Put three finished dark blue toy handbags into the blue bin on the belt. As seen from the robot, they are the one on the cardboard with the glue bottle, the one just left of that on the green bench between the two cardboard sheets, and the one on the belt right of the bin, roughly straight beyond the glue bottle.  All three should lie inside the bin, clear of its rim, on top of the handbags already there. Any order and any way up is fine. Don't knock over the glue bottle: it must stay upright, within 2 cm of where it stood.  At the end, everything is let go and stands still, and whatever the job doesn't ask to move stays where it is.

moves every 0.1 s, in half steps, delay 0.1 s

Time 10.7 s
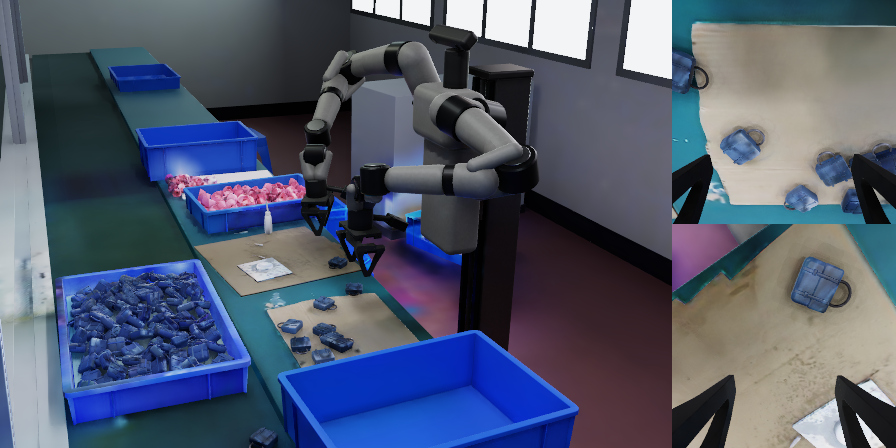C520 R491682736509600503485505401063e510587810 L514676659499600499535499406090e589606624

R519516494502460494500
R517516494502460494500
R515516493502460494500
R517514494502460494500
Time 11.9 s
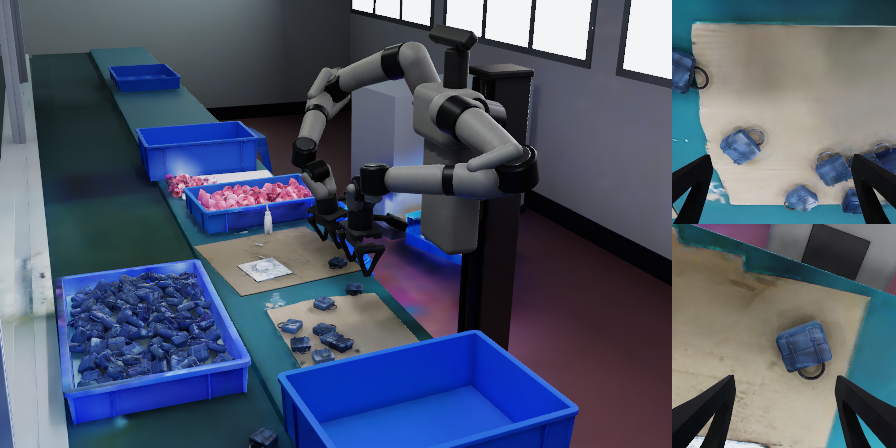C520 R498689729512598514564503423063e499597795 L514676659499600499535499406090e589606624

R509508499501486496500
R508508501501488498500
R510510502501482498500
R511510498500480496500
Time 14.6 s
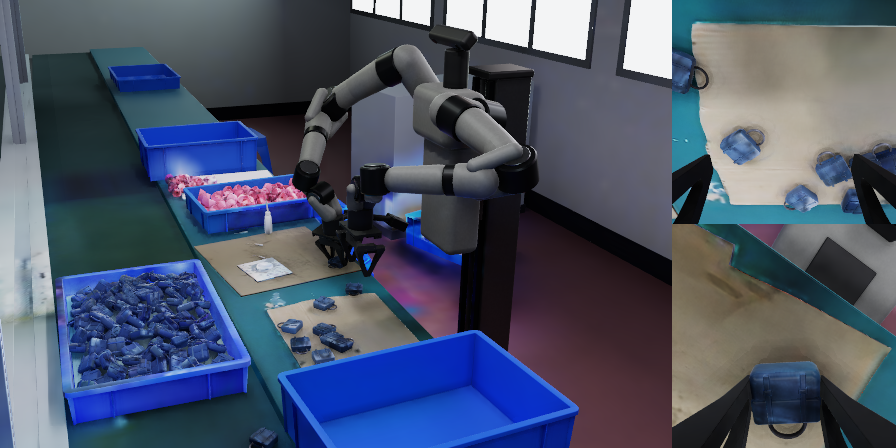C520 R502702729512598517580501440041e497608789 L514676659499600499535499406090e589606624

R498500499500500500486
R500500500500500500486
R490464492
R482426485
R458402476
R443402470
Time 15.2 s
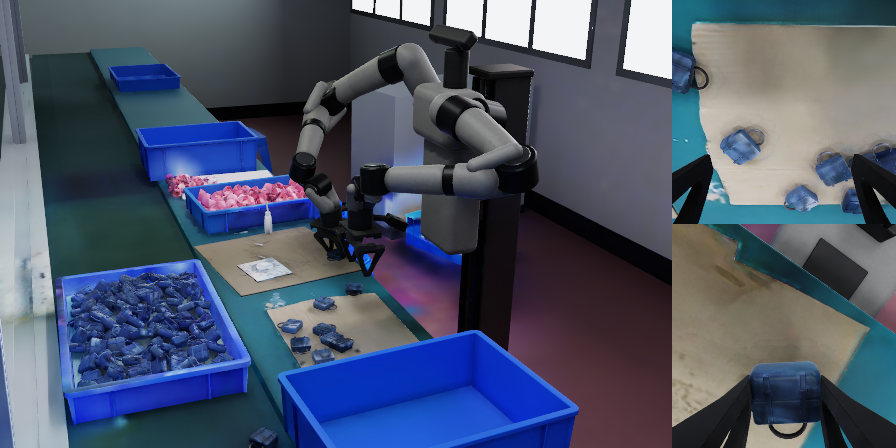C520 R501693726514598517580499440041e496603788 L514676659499600499535499406090e589606624

R457440478
R484478492
R502500505
R504504508
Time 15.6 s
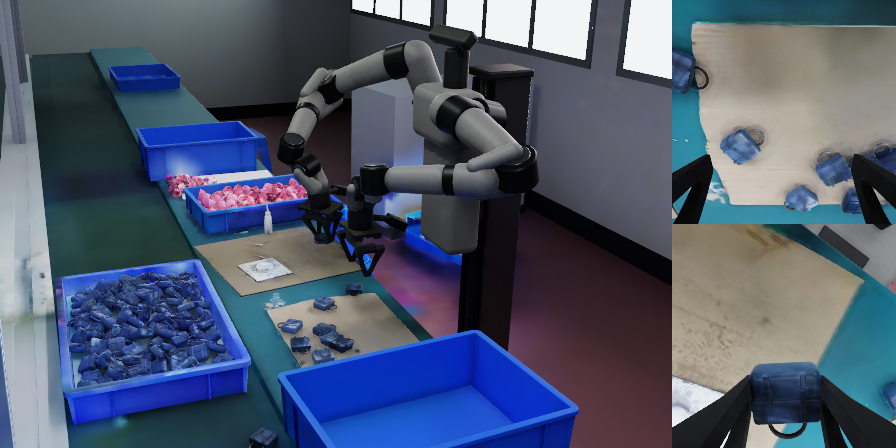C520 R494682722511598515580500440041e495595785 L514676659499600499535499406090e589606624

R504502506
R503502503
hold
hold
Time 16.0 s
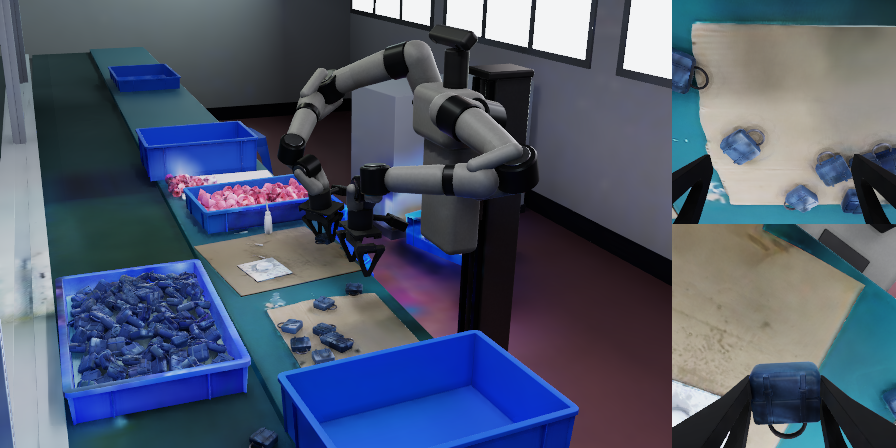C520 R494683723512598516580501440041e495596784 L514676659499600499535499406090e589606624

hold
R496500492497502501490e499502497
R481504470494510504490e497508490
R462504435486518508490e492518480
R442502397476528512490e490528471
R424496372470534517490e490534464
R414492353464542517490e491542456
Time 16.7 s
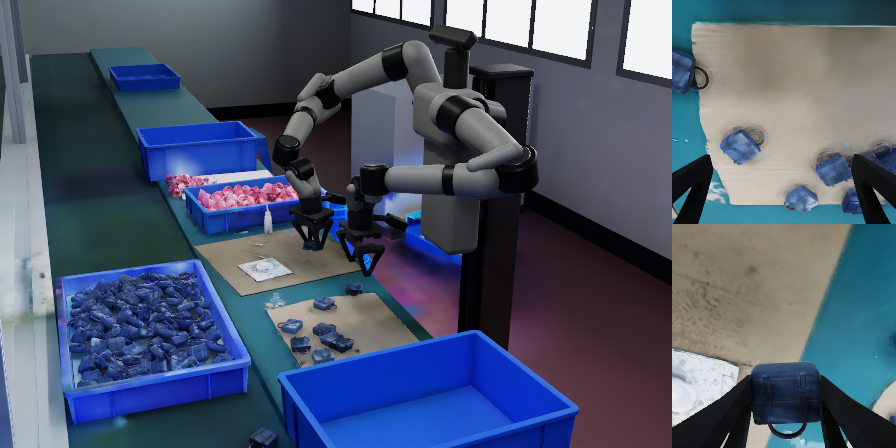C520 R485684709506600505570500429040e494600780 L514676659499600499535499406090e589606624

R402482340457550514490e491546450
R390470337451556512490e494550447
R375460347449560511490e498554442
R370454362450564509490e503554439
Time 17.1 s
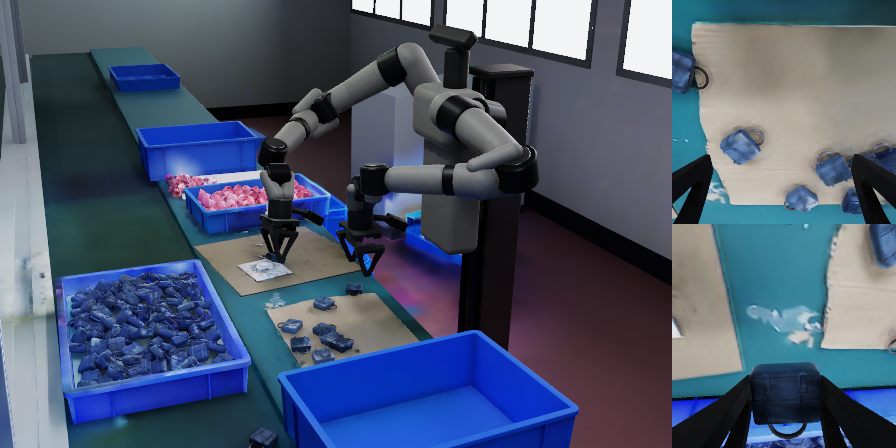C520 R462679678491597476540481410040e492609770 L514676659499600499535499406090e589606624

R365454386449570505490e508554439
R364460413451572501490e512552438
R366474446454572498490e515548442
R377494476459572495490e519544443
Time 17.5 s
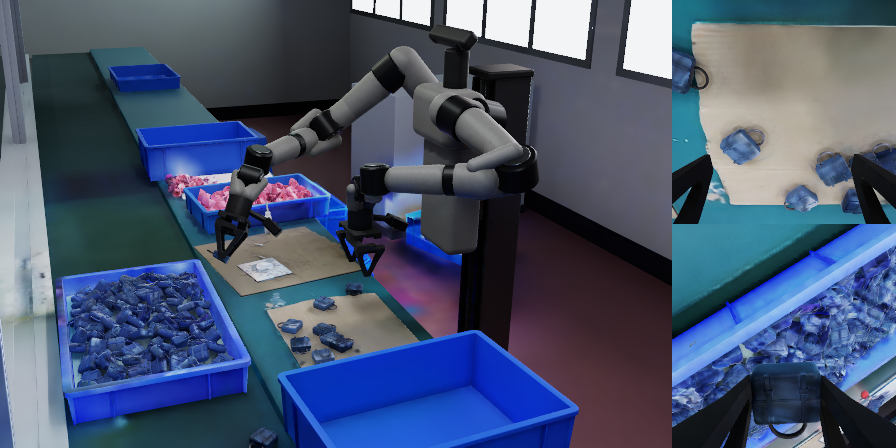C520 R433670659469584455494451413040e494619759 L514676659499600499535499406090e589606624

R393512501464568493490e521540448
R412528519471564491490e522536453
R431540532478558490490e520530458
R454544532484550492490e520524465
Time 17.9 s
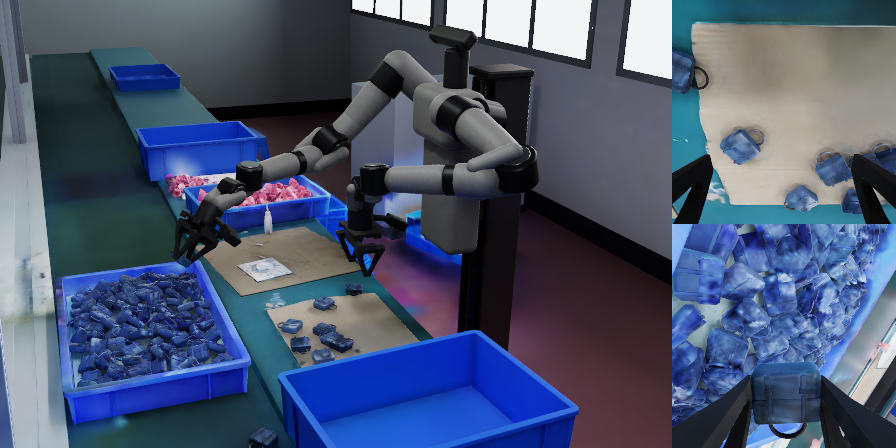C520 R412673661451576456454435439040e497626749 L514676659499600499535499406090e589606624

R469542531488540493490e515518471
R482532525491528495490e512512479
R485518518494518498490e507506486
R491504507497508501490e503502491
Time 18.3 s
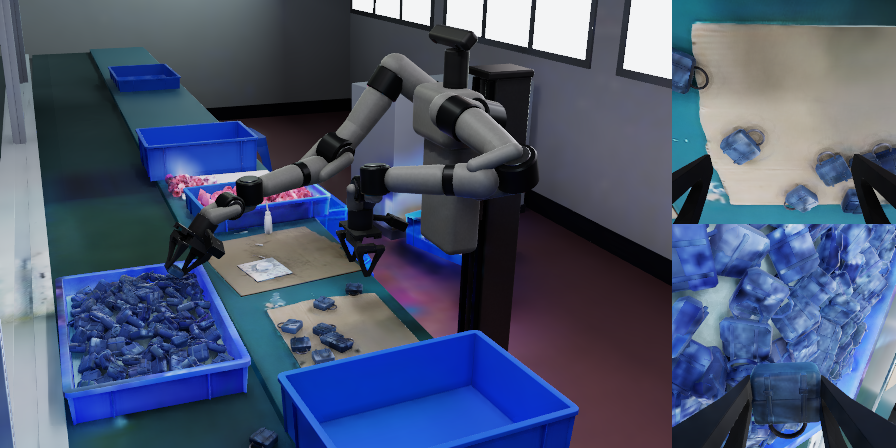C520 R407682667446576464437435457040e500630744 L514676659499600499535499406090e589606624

R493496502
R493492502
R493492502
R492494504
R492494504
R493494502
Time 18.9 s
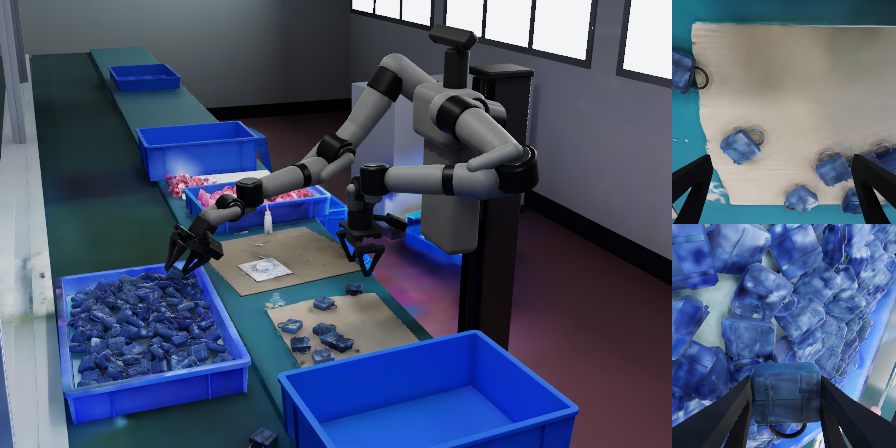C520 R407683667446576465436435459040e501630743 L514676659499600499535499406090e589606624

R495494502
hold
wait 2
R494514498
R491530495
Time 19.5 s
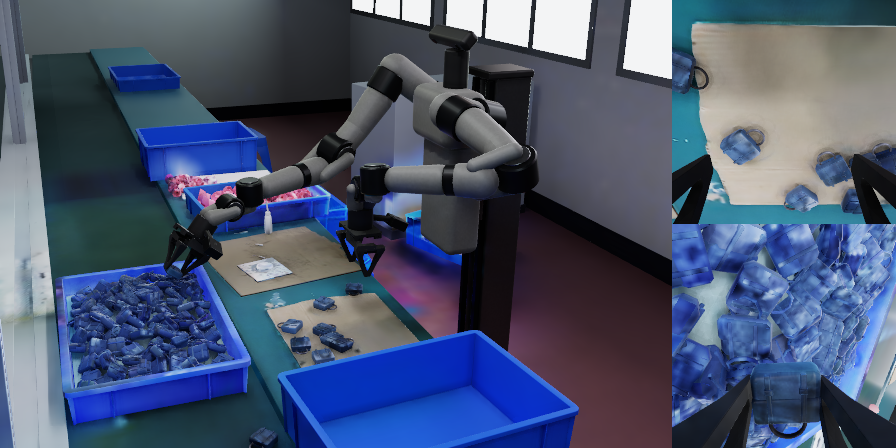C520 R406683668445576465436434460040e501629742 L514676659499600499535499406090e589606624

R498528493
R504508482
R500492483499498502520
R502494490499500502520
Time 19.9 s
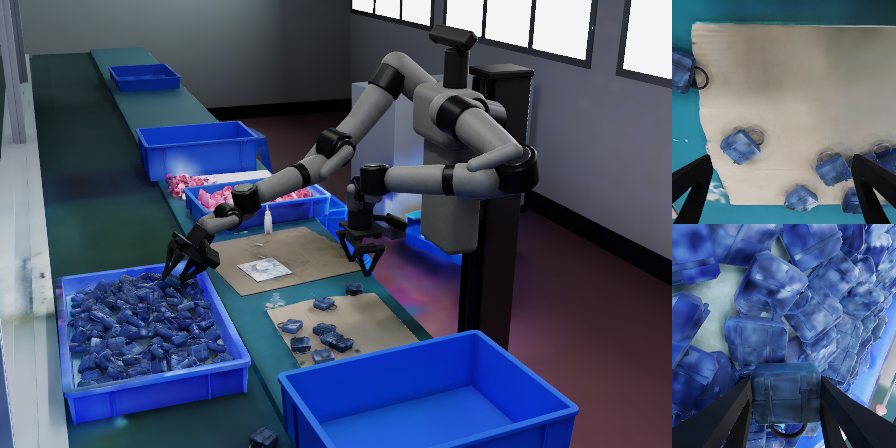C520 R404687668444576466436435460044e500625737 L514676659499600499535499406090e589606624

R503498493500498500516
hold
hold
R504498495
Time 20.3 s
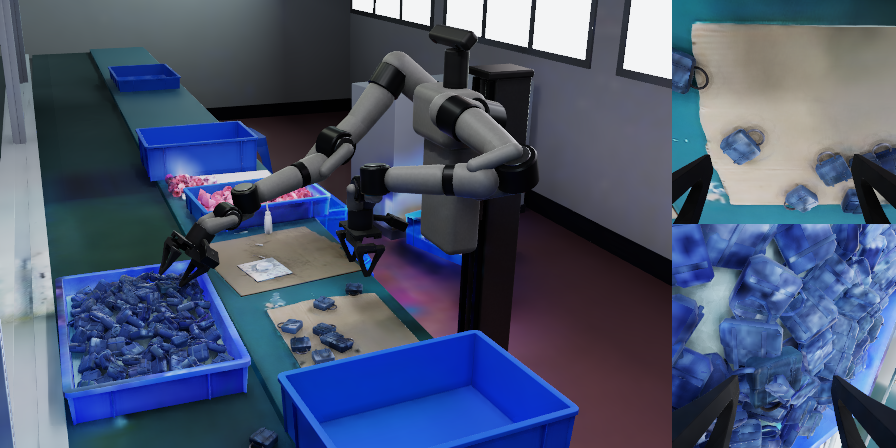C520 R404687667444576466436435460059e500624736 L514676659499600499535499406090e589606624

hold
R494466515499502502500
R505466517498502499500
R507450539e488538589
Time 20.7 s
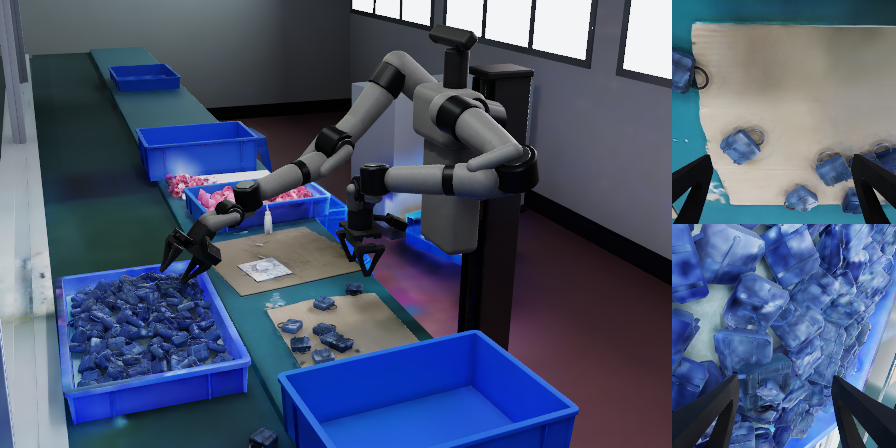C520 R406683665444574463437433460059e500625740 L514676659499600499535499406090e589606624

R504446574497516490490e493546600
R506448594489528483490
R503482567494520487495
R505512527500506494500
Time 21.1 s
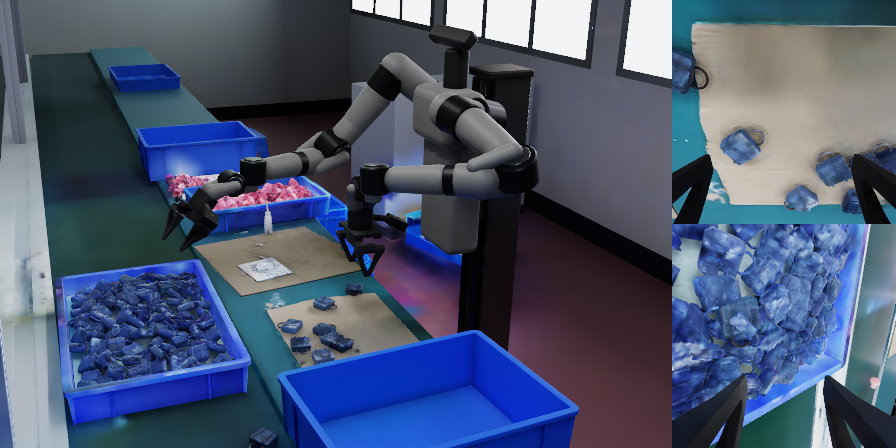C520 R404667679441574467431433473048e498630756 L514676659499600499535499406090e589606624

R512522502502500494500
R511514498
R510512495
R510512497
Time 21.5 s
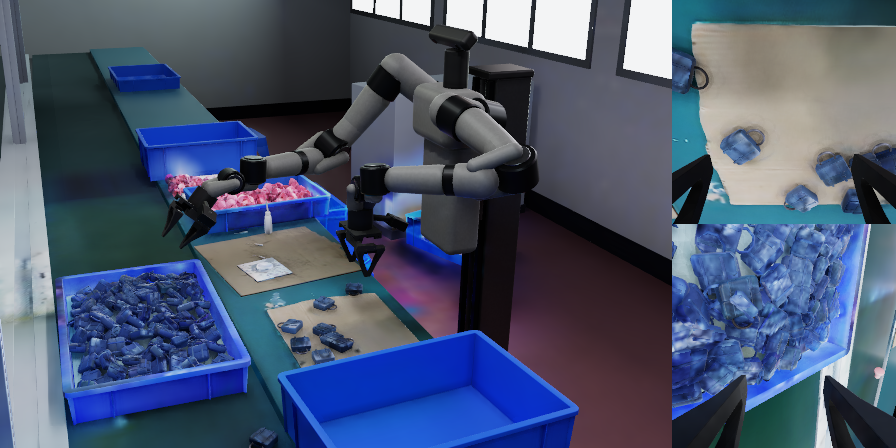C520 R404668680442574467430433473048e498631758 L514676659499600499535499406090e589606624

R507510498
R504508501
R504506501
R502504501
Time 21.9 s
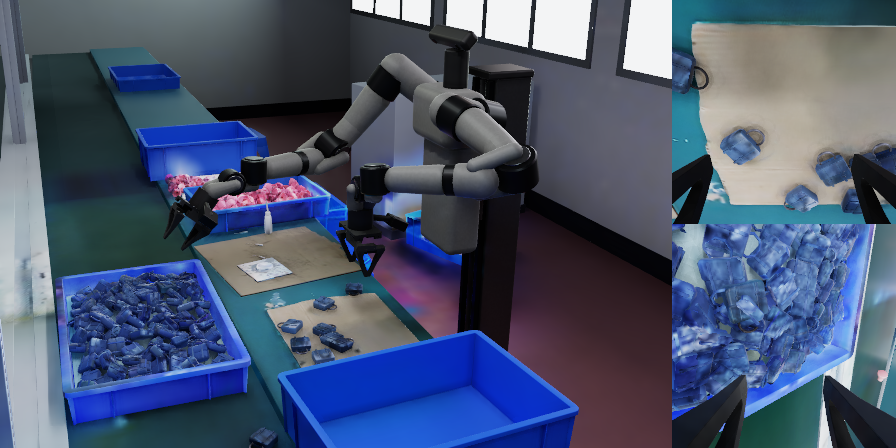C520 R405669679443575467430434473048e498631758 L514676659499600499535499406090e589606624

hold
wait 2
R492500510494506498500e500502500
R472500535478526490500e503508499
R448504572461554479500e506518496
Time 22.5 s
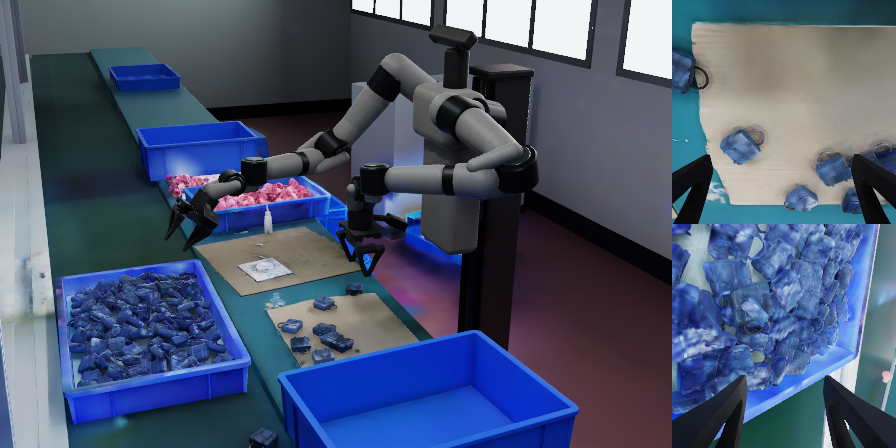C520 R405670680444576467426436477048e498632758 L514676659499600499535499406090e589606624

R436518610448574472500e509524493
R450554639446586463500e514530497
R480590652448592455500e517534495
R511610647454588451500e518534496
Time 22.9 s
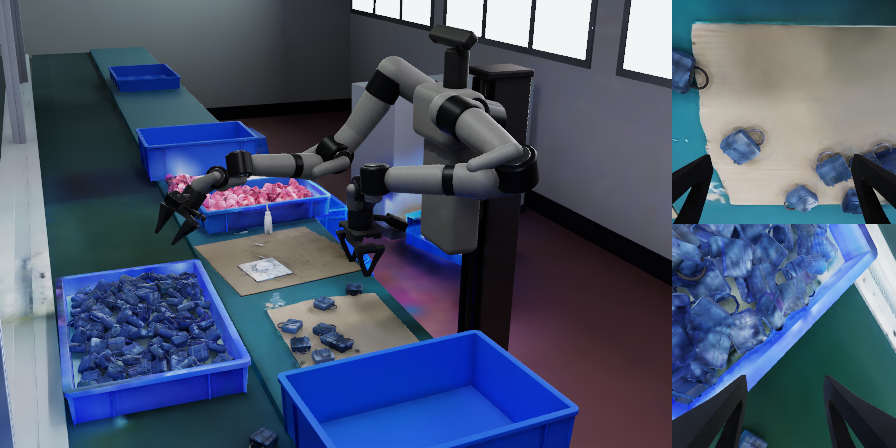C520 R395677705445578469419459542048e500636757 L514676659499600499535499406090e589606624

R536608620460576453500e519530494
R545590587470558459500e515524495
R534558551484534475500e510512495
R513520516495514492500e503506497
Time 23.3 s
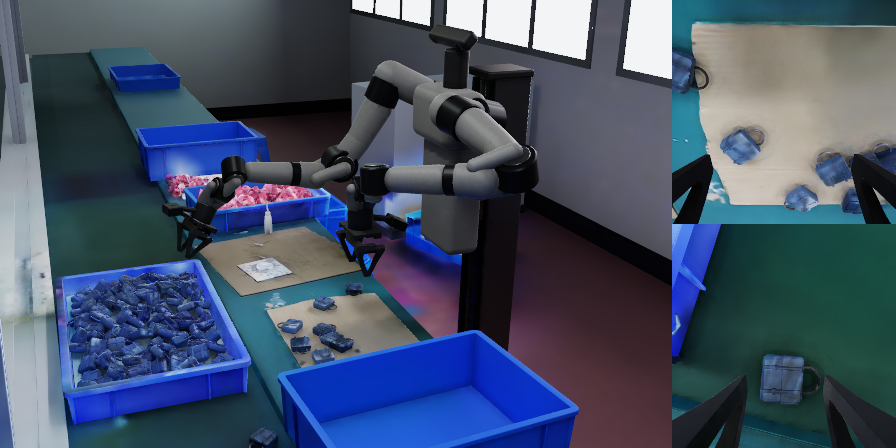C520 R401697728457586473443497582048e503642757 L514676659499600499535499406090e589606624

hold
R493492502
R493492502
R493490502
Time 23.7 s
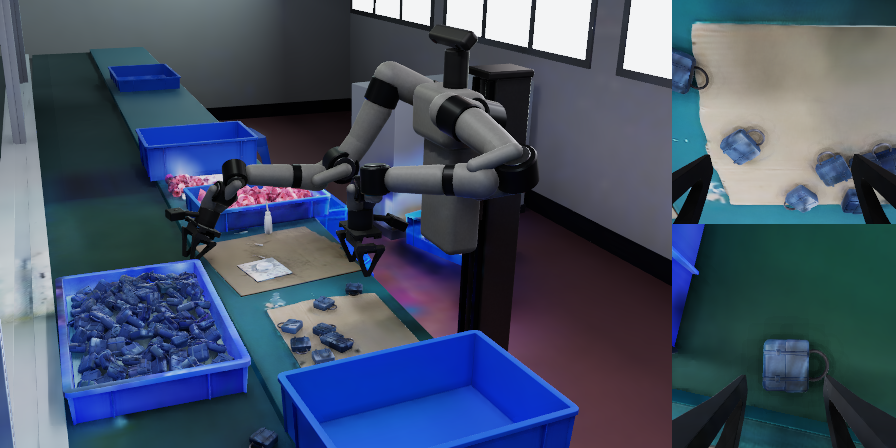C520 R403699729459587473446500584048e503642757 L514676659499600499535499406090e589606624

R495494502
R498498506
hold
hold
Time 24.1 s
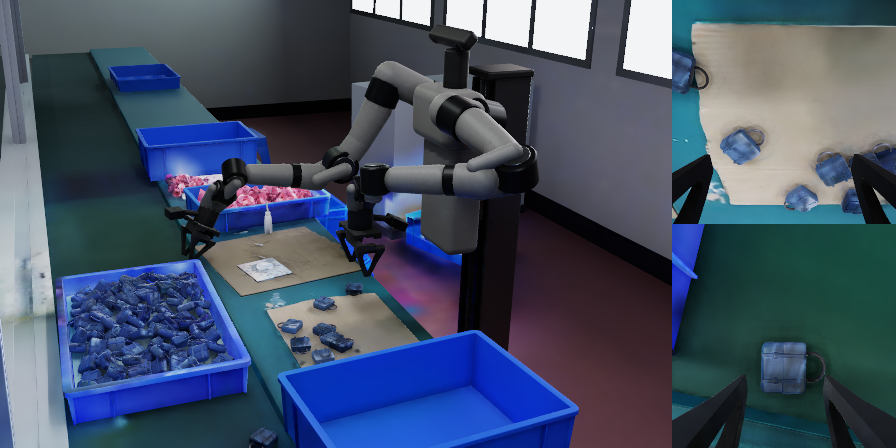C520 R402699729458587474446500584048e503642756 L514676659499600499535499406090e589606624

hold
R495514496
R493532491500502500500
R495542485500502500500
R495542483498502499500
R494526487
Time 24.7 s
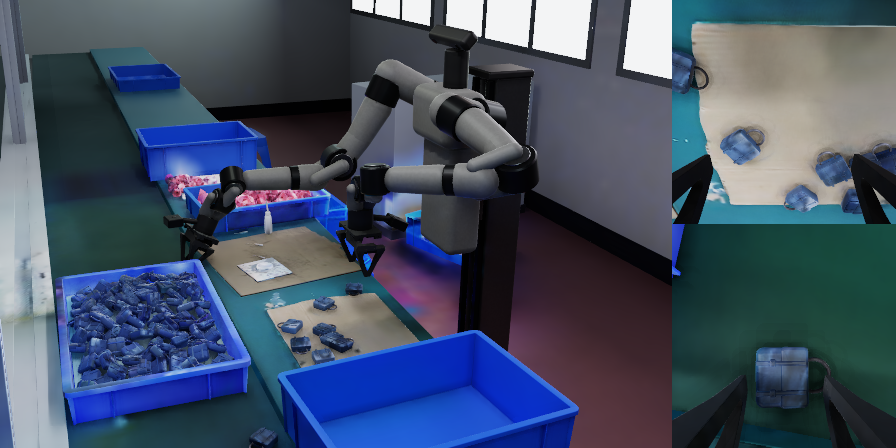C520 R401705728458587475448500586048e502639754 L514676659499600499535499406090e589606624

R495512492
R494500493501498503477
R497498497501500503477
R501500498499500502488
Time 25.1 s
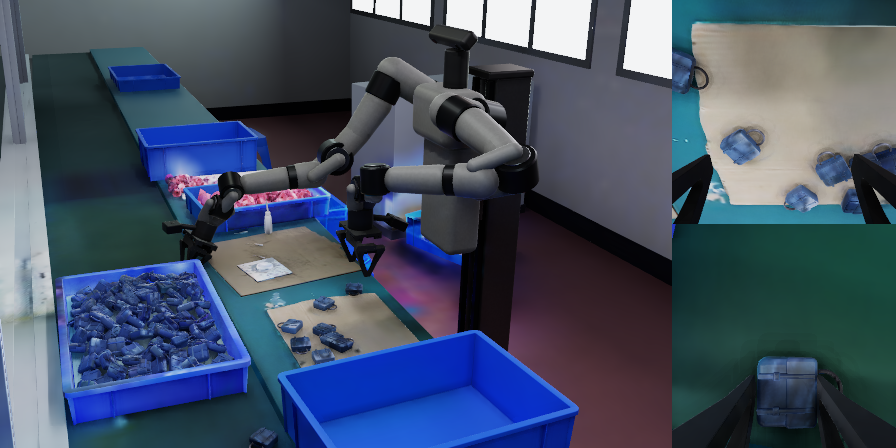C520 R400708727457587474449500586036e500636752 L514676659499600499535499406090e589606624

R501502496500498500492
R507508498501498498492
R507508498501498498492
R503470499
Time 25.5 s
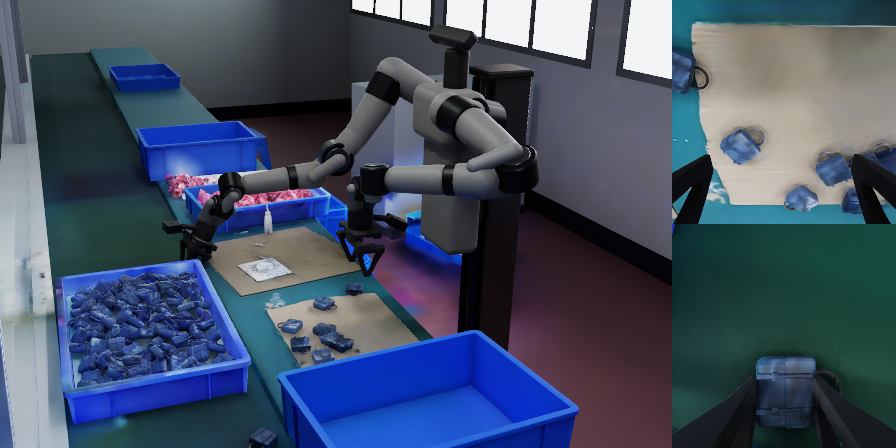C520 R400708727457586475449500586034e500637752 L514676659499600499535499406090e589606624

R509444499
R507422488
R507420486
R507426464
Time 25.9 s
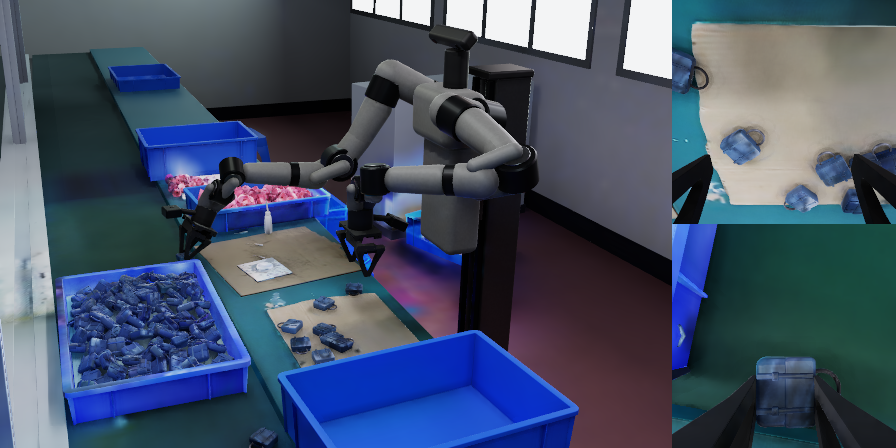C520 R401695725456586474449500586034e502640753 L514676659499600499535499406090e589606624

R502428454
R499424446
R495416434
R494444457
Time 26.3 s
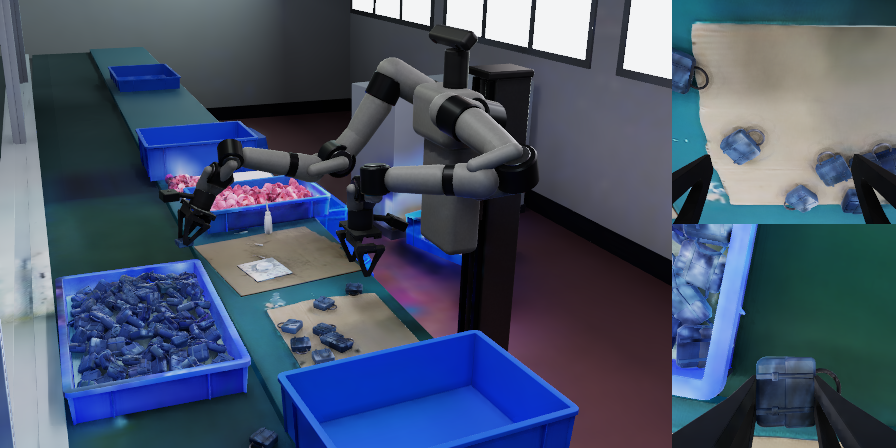C520 R402682717458587474449501586034e501636750 L514676659499600499535499406090e589606624

R497480484
R504504501
R503508510
R501506509
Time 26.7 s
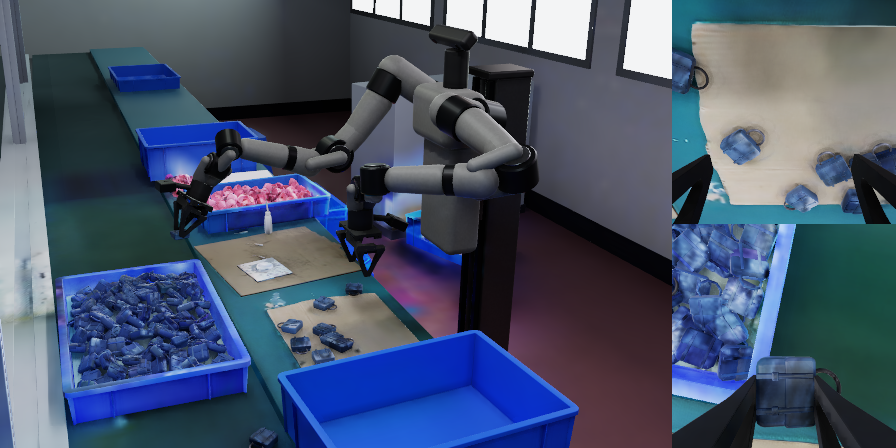C520 R402676712457586472448502585034e499632747 L514676659499600499535499406090e589606624

R500504506
hold
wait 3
R498506493501500503490e501502496
R493516472502494511490e509508488
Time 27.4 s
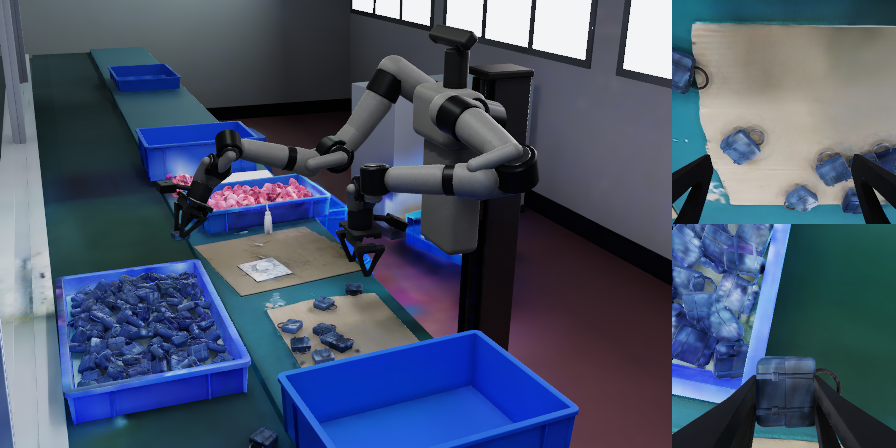C520 R402676713457586474448500586034e500633747 L514676659499600499535499406090e589606624

R488528440499488519490e516514480
R492538412497486525490e521518472
R496532396493486530490e525520467
R500522391490490533490e527520467
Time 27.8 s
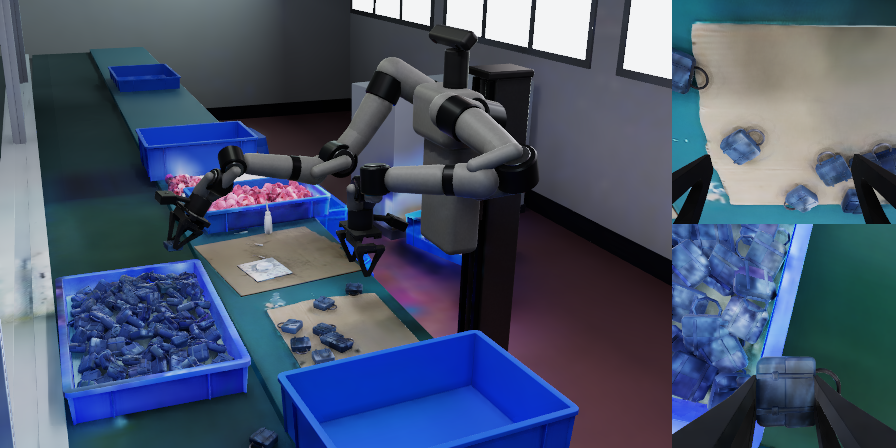C520 R398681703444579473444489582034e502636744 L514676659499600499535499406090e589606624

R507516400487494529490e524516470
R511508419485496522490e520512475
R509502448489498513490e513506483
R505500476494500504490e505500491
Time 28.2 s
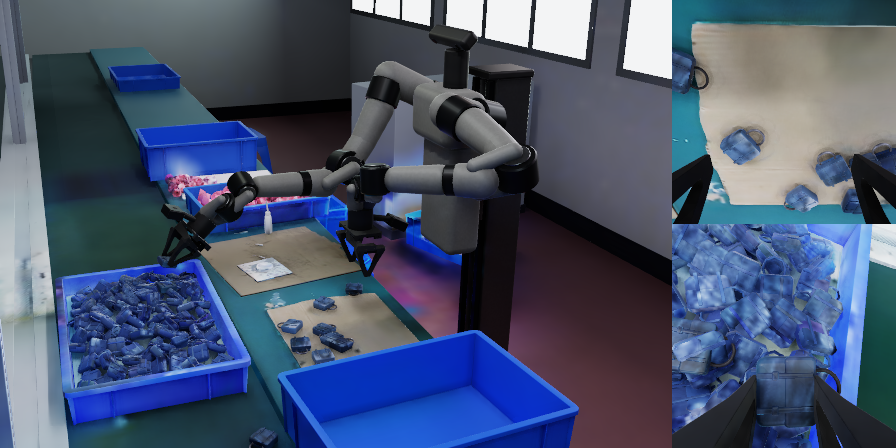C520 R398684686432565466444483581034e507639739 L514676659499600499535499406090e589606624

R502496488
R499494491
R500496494
R500496494
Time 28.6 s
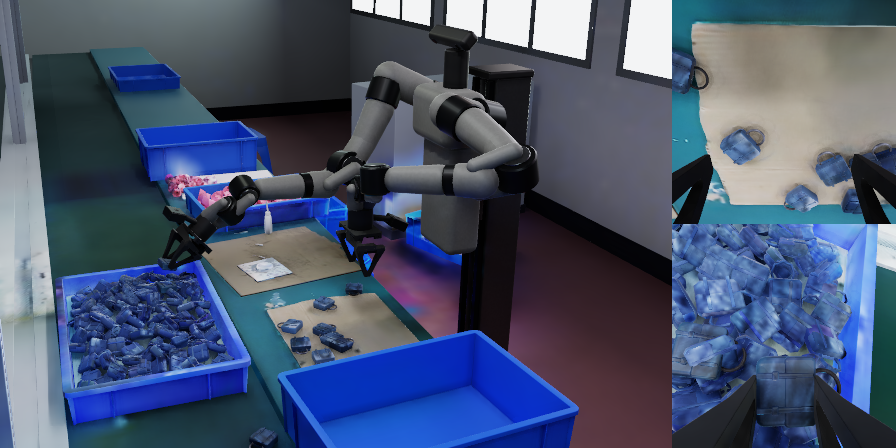C520 R399685685431564466444483581034e507639738 L514676659499600499535499406090e589606624

R498494495
R500496496
R500496496
hold
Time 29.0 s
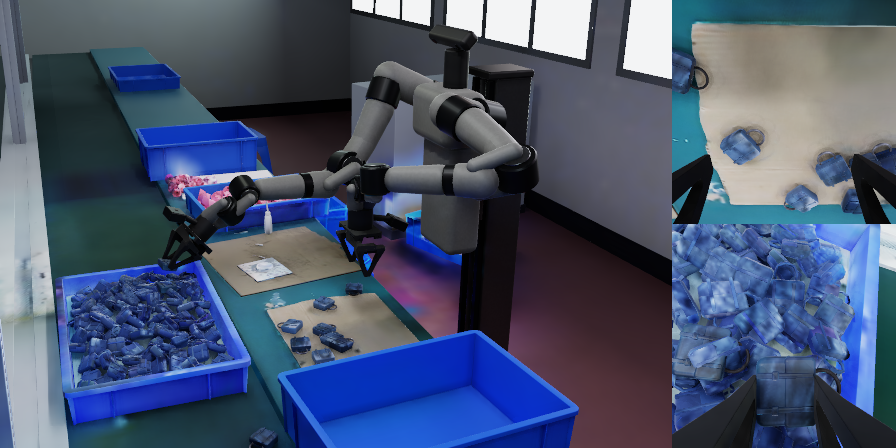C520 R399685684431564465444483581034e507639738 L514676659499600499535499406090e589606624

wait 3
R500514496
R500530489
R500530494
R499514497
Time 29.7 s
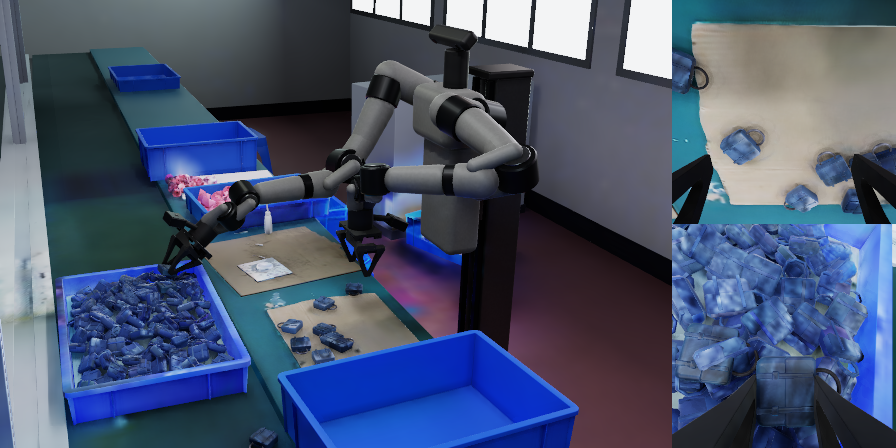C520 R400689682432564464443485581034e507637737 L514676659499600499535499406090e589606624

R496498500501500503514
R495496502501500503513
R499502504502500501510
R498502506
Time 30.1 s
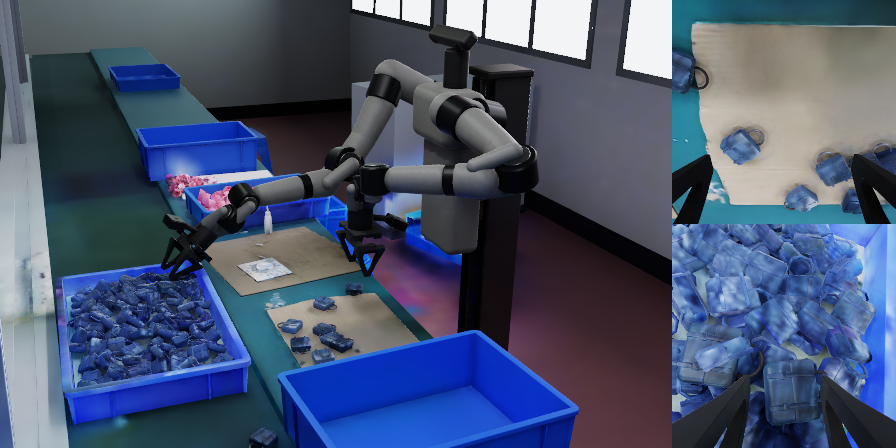C520 R399689681431563463443485581045e506636737 L514676659499600499535499406090e589606624

R498502506
R500502506
R507468515
R517434523
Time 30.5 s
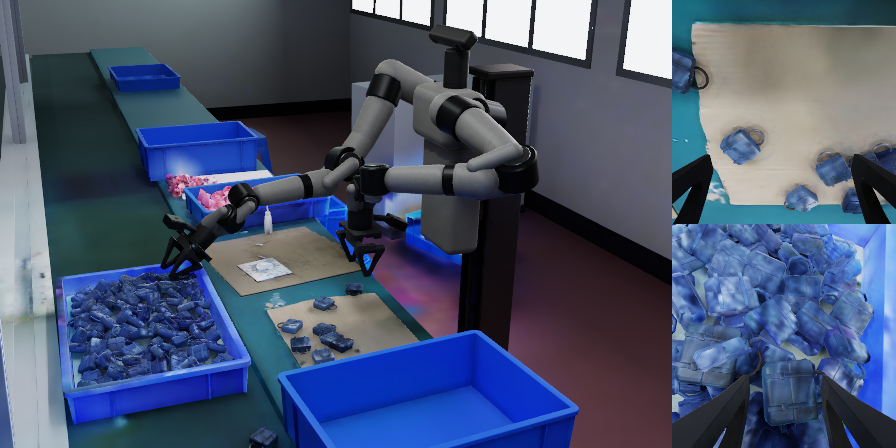C520 R399687682431563465444484581045e506637737 L514676659499600499535499406090e589606624

R521424542
R520436567
R515448585
R514448584
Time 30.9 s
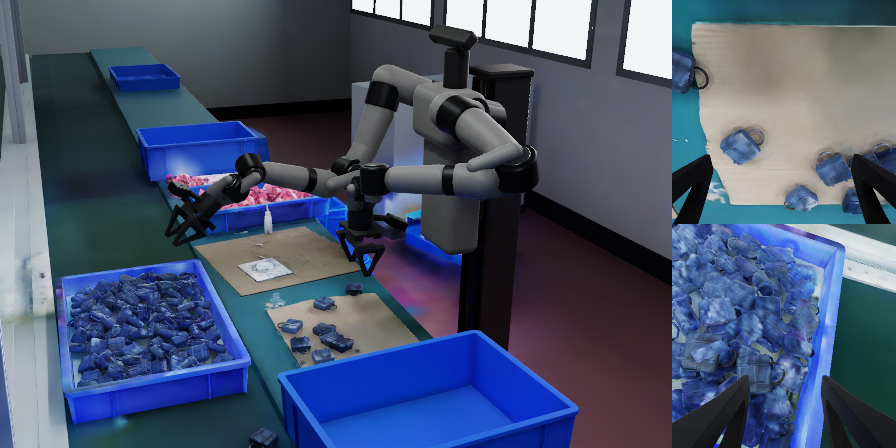C520 R401670693430562465445483582045e510645745 L514676659499600499535499406090e589606624

R510472547
R506498513
R509514493
R509510493
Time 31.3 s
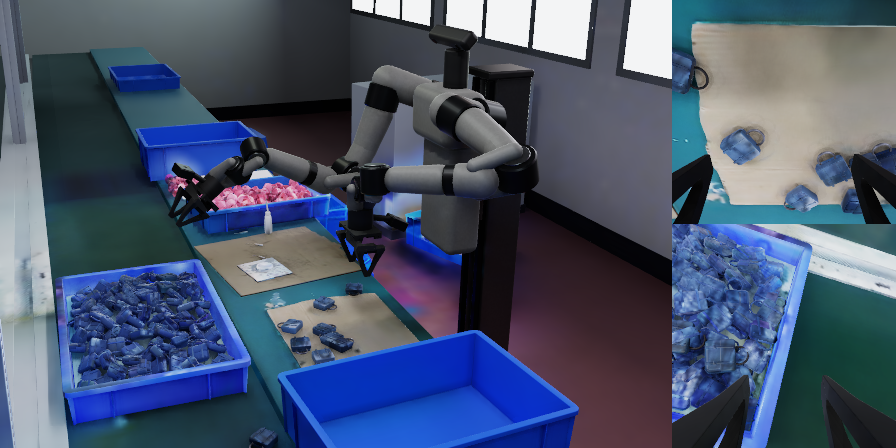C520 R401663703429562467446481582045e509648752 L514676659499600499535499406090e589606624

R509510493
R507506494
R504502495
hold
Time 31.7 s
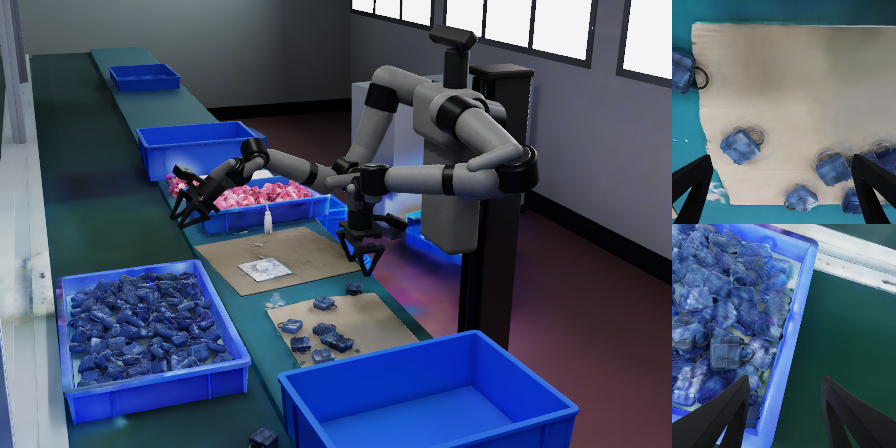C520 R402665702430563465444483581045e509648752 L514676659499600499535499406090e589606624

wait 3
L499502504502498501500e500502500
L496506511504492500500e500506500
L492512522509482499500e499514502
L487516534513474499500e499522504
